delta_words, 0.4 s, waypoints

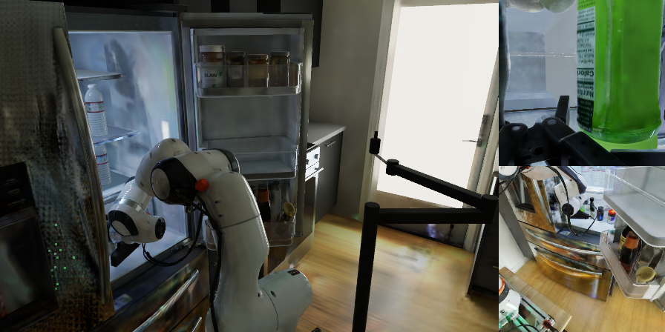R -594 654 1095, -92 24 32, -33 0 -95, 78. Camera 789, 0 34 94, 100 0 0

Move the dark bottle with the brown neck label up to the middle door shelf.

R right 152 up 56 near 36 tipnear 1 ccw 2 tipright 2
